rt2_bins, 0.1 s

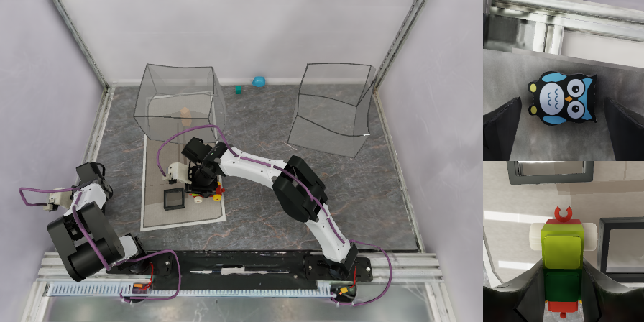R 234 123 39, -6 44 -89, 99 12 -1, 32. L 136 492 25, -15 68 -72, 98 19 -2, 84. Camera -167 -24 966, 49 2 -87, 3 -100 -1

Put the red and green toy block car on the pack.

0 128 128 128 129 127 128 255 128 128 128 128 128 128 2
